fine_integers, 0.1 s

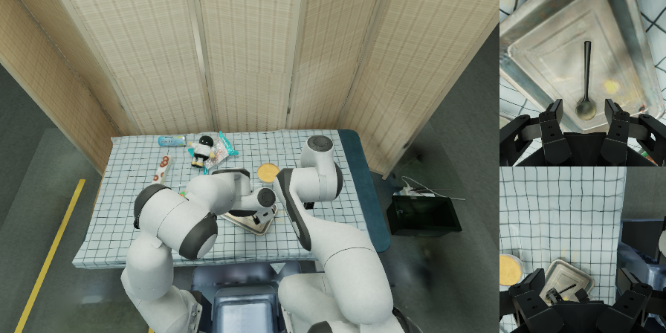R 337 -244 316, 2 -2 -100, -100 -3 -2, 85. L 418 -39 61, 34 19 -92, -52 85 -2, 52. Camera -138 -46 1253, 54 0 -84, -2 -100 -1
33686,-24399,31561,-22546,21872,-501,8493,41797,-3944,6072,-7486,26510,1259,5188

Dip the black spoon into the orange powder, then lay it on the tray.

33682,-24398,31559,-22546,21872,-500,8491,40570,-4136,12592,-7372,26675,1543,8483
